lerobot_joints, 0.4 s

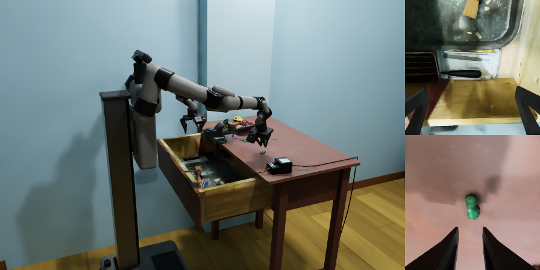R joints -66 25 -59 -58 -116 -63 8, 562 -172 50, 24 10 -96, -44 90 -2, 25. L joints -55 73 -74 -142 -8 57 -58, 309 179 43, 2 0 -100, -100 2 -2, 89. Camera -359 -1634 722, 35 87 -34, 93 -37 0
{"right_j1.pos": -65.5, "right_j2.pos": 24.6, "right_j3.pos": -58.6, "right_j4.pos": -58.3, "right_j5.pos": -116.1, "right_j6.pos": -63.1, "right_j7.pos": 7.7, "right_grip.pos": 28, "left_j1.pos": -54.9, "left_j2.pos": 73.1, "left_j3.pos": -74.1, "left_j4.pos": -142.0, "left_j5.pos": -7.5, "left_j6.pos": 57.3, "left_j7.pos": -58.2, "left_grip.pos": 99}

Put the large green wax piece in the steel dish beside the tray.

{"right_j1.pos": -64.6, "right_j2.pos": 22.8, "right_j3.pos": -57.0, "right_j4.pos": -56.3, "right_j5.pos": -117.5, "right_j6.pos": -64.3, "right_j7.pos": 8.3, "right_grip.pos": 28, "left_j1.pos": -54.9, "left_j2.pos": 73.1, "left_j3.pos": -74.1, "left_j4.pos": -142.0, "left_j5.pos": -7.5, "left_j6.pos": 57.3, "left_j7.pos": -58.2, "left_grip.pos": 99}
